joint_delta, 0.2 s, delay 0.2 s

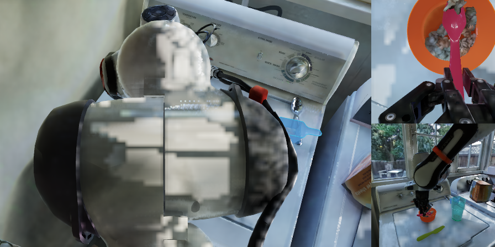R joints 30 16 3 -123 -6 142 -85, 497 313 76, 9 -1 -100, -84 -53 -8, 21. Camera 34 9 839, 48 25 -84, 52 -86 3

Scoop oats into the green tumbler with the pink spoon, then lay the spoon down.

R613516445522263444731480
